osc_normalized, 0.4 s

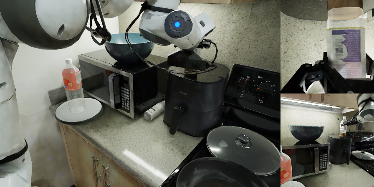R 762 -18 425, 91 21 -36, -23 97 1, 59. Camera -13 -332 618, 70 54 -46, 61 -79 0

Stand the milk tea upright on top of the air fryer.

[0.003, -0.004, -0.016, 0.000, 0.000, 0.000, 0.54]
